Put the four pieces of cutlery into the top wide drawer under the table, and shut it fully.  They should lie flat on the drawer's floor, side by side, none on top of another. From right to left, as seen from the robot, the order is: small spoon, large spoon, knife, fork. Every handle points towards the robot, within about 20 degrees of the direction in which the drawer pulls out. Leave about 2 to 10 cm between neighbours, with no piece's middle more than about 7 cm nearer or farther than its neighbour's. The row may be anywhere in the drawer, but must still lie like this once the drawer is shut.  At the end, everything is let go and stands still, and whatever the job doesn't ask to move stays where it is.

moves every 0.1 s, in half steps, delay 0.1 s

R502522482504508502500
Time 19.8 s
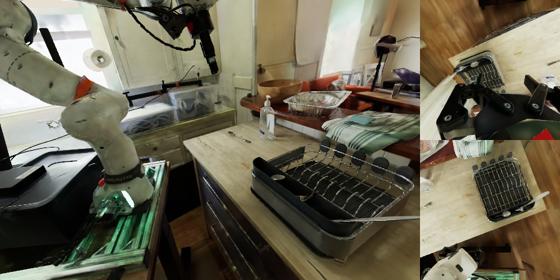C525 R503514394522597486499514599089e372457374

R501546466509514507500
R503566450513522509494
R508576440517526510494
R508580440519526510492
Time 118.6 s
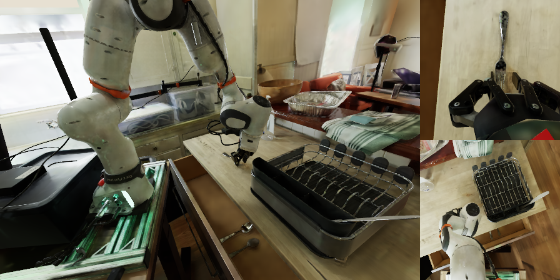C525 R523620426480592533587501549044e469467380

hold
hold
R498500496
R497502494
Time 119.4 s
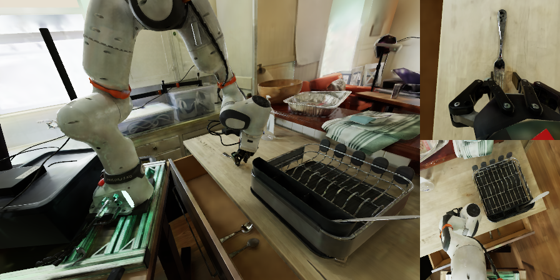C525 R524620425482593533588500548044e469467380

R462470559468506483500
R455464568458504478500
R454468564452500475500
R458470556450498473500
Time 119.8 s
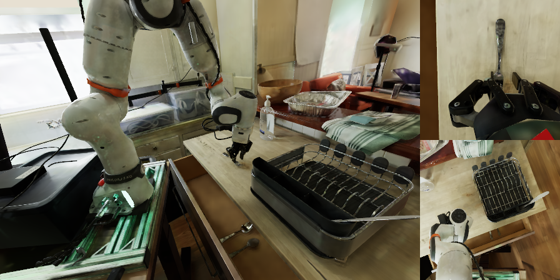C525 R520619434489597520589500547044e465465389

R463476547451498471506
R470480541453500471506
R483482526466500479505
R488484523470500481500
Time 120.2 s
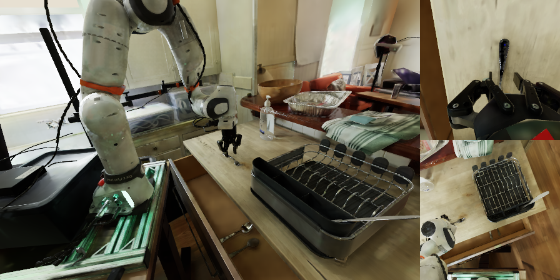C525 R513618444502600497587500549050e454462404

R493486513470500483500
R497488512468502483500
R503488514473502485500
R509494515477500488500
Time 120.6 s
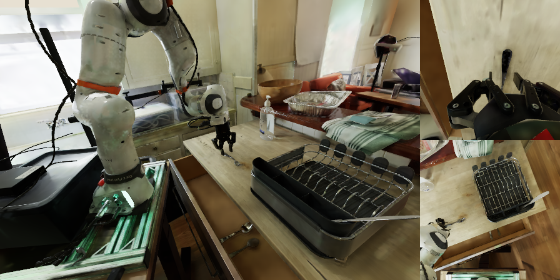C525 R509617447509598485587499549050e448462411

R513498511479500488500
R517502508479500488500
R515502510479500488500
R515502512479500488500
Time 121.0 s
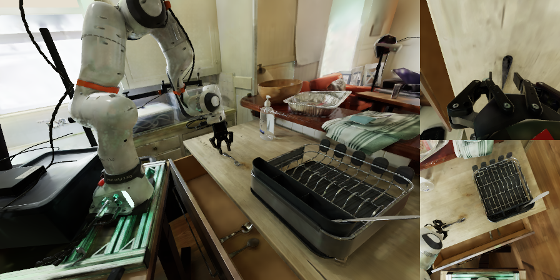C525 R507618449513597478587500550050e445463415

R515500514479500488500
R517496510483500490500
R522494506487500491500
R524490500491500493500
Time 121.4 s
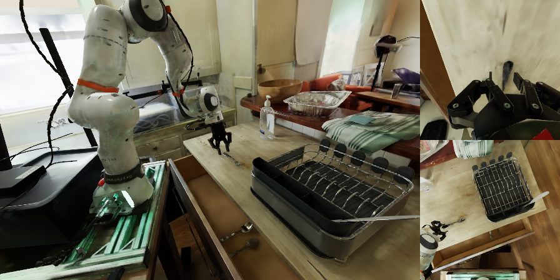C525 R506619451515595473587501550050e444465419

R524488496491500493500
R524488496493500493500
R522488498493500493500
R518490500495500493500
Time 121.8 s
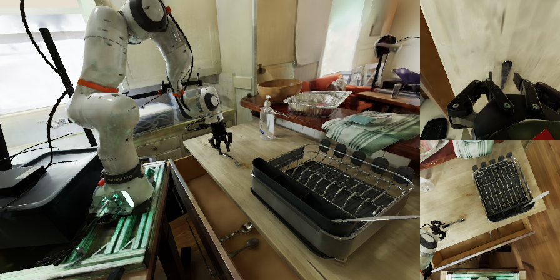C525 R507619451516595471587500550050e444466420

R510494501494500495500
R504498500
hold
hold
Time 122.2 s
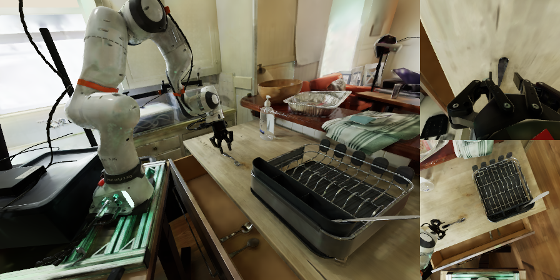C525 R509618451518593469587500550050e443466421

hold
hold
hold
hold
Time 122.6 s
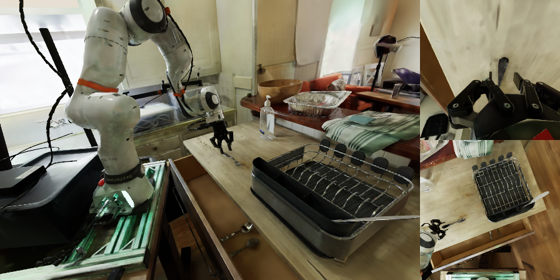C525 R509618451518593468587500550050e443466421

hold
R498504504
R499510506502502502500
R499514508502504502500
R499520510502506502500
R499524512502508502500
R497526514502508502500
R495526514504508502500
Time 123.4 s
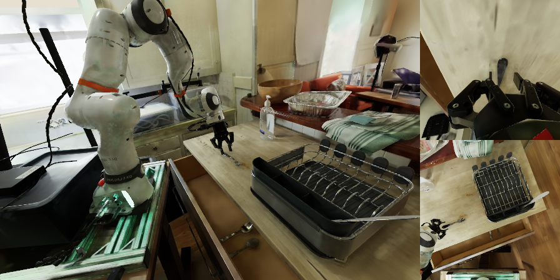C525 R510620451518593468588500548050e443468423

R495524514504506502500
R495522512504504504500
R495520512504504504500
R495520512504504504500
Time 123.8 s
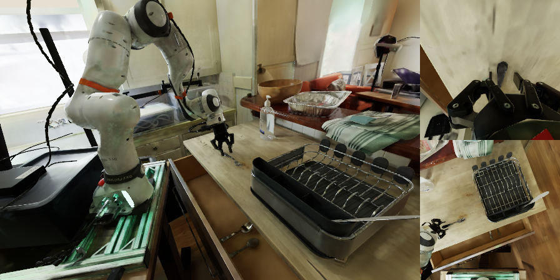C525 R510622452518593467588500547050e444469424

R495520510504502504500
R493522509506502503500
R493524509506502503500
R493528509506502503500
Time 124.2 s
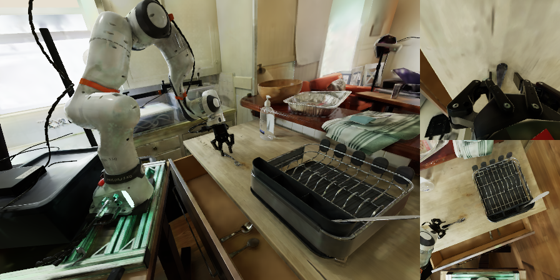C525 R510623452518593467588500547050e444470425

R500500500500500500500
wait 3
R500498500500500500488
R500494500500500500488
R500494500500500500460
R498496498500500500461
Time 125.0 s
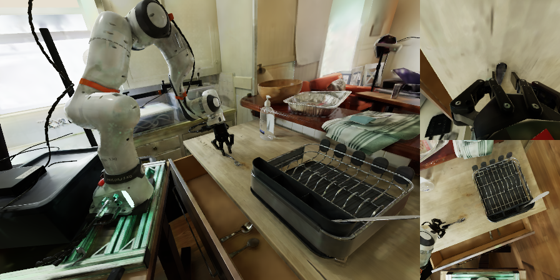C525 R510622452518592467588500547038e444470425

R498498498500500500462
R498498498500500500472
R498500498500500500480
R498500498500500500480
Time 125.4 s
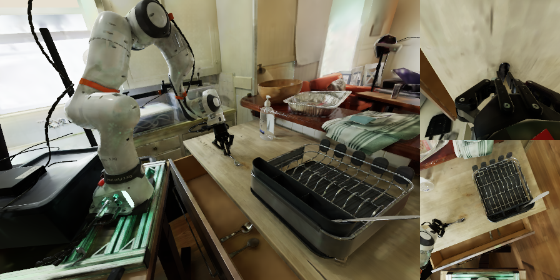C525 R510622452518592466588500547020e444469424

R498500498500500500480
R498500500
R496500500
R496500500
R496500500
R496468500506500505490
R496438500511500507490
R496400500527502515490
R492370497538502524490
R489390493534502521490
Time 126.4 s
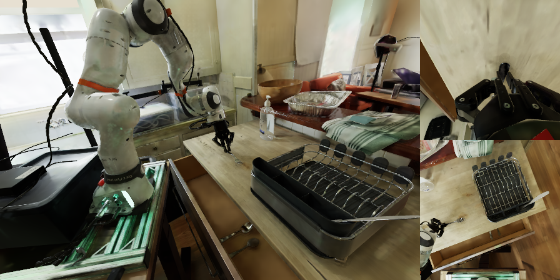C525 R511616453516594471589499546020e443466421

R487420491523500514490
R481458492513498509490
R474484499507496509490
R478498504505496509490
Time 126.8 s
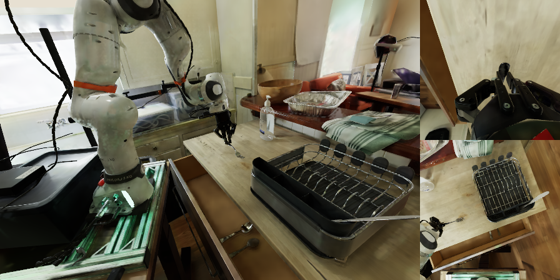C525 R512605452511597481589498545020e442458409

R485498505503498506490
R494494501
R500492500
R500492498
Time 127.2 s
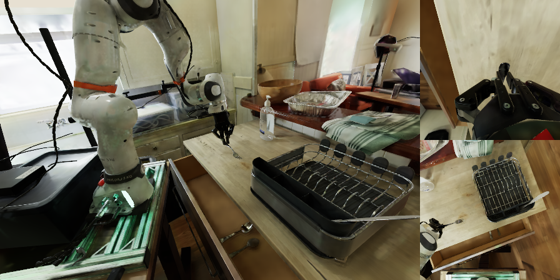C525 R509605453509598482589500546020e442458408

R500494498
hold
hold
hold
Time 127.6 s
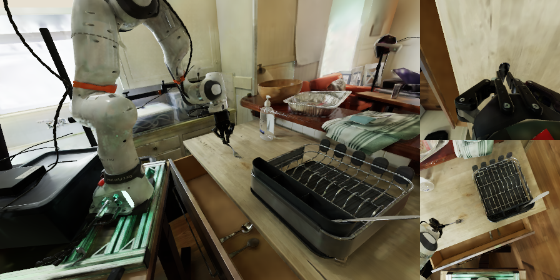C525 R510604452509598483589500546020e442457407

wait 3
R484502478503498506490
R468502455507494511490
R454502433508492517490
R449498423510492517490
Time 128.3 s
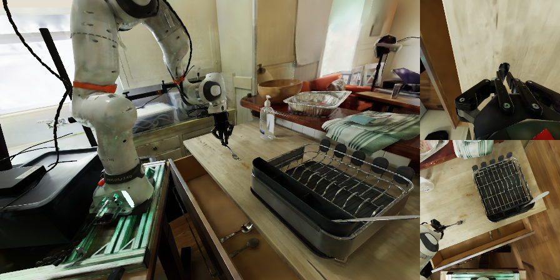C525 R507605449505598483588504547020e442457406

R447494422514492517490
R447492426515490516490
R447492426517490516490
R447494428515490514490
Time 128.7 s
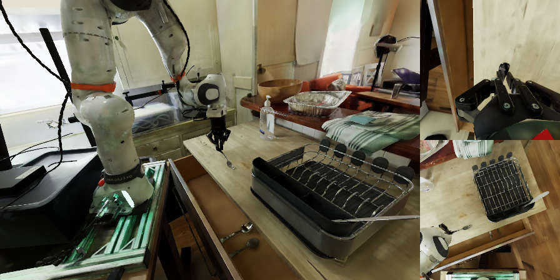C525 R499606437494599487586512550020e440453398

R449494429515492514490
R449496427515492514490
R451496427515492514490
R451496425515492516490
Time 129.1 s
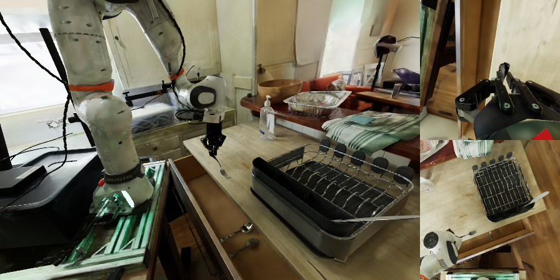C525 R490606426484598492582517555020e437450391

R451494425513492515490
R449492423513492515490
R451494423513490515490
R452498421513490515490
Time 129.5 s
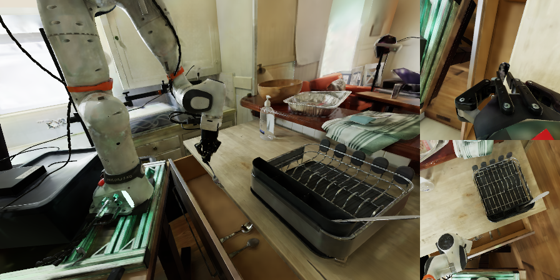C525 R482606415475597497577522559020e435449385

R459518430511486511490
R466538438511482507490
R480562458508478499490
R499582472507476493490
